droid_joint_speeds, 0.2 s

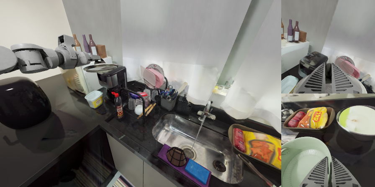R joints -123 -21 58 -98 53 -24 28, 110 -712 256, 62 -23 -75, -46 -88 -10, 9. L joints 0 83 38 -114 -111 24 19, 742 263 706, 91 -31 -27, -24 -93 27, 16. Base. Camera 60 25 894, 84 -2 -54, -3 -100 -1

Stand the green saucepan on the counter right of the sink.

[0.07, -0.01, -0.07, 0.10, -0.05, 0.09, 0.02, 1.00, 0.00, 0.00, 0.00, 0.00, 0.00, 0.00, 0.00, 1.00, 0.000, 0.000, 0.00]
